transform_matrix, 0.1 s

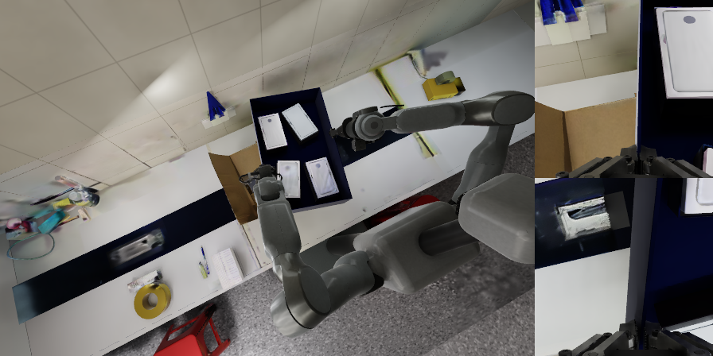R 517 -18 406, 40 -1 -92, 18 98 7, 7. L 517 318 401, 60 -16 -78, -24 -97 2, 3. Camera 206 441 1400, 24 -11 -96, -44 -90 0
right matrix: -0.900 0.184 0.395 0.517 0.195 0.981 -0.012 -0.018 -0.390 0.066 -0.918 0.406; gripper: 0.007
left matrix: 0.762 -0.243 0.600 0.517 -0.181 -0.970 -0.163 0.318 0.622 0.015 -0.783 0.401; gripper: 0.003

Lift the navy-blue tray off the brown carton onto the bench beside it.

right matrix: -0.888 0.228 0.399 0.512 0.234 0.972 -0.033 -0.029 -0.396 0.064 -0.916 0.409; gripper: 0.000
left matrix: 0.748 -0.277 0.604 0.525 -0.210 -0.961 -0.180 0.307 0.630 0.008 -0.777 0.403; gripper: 0.000
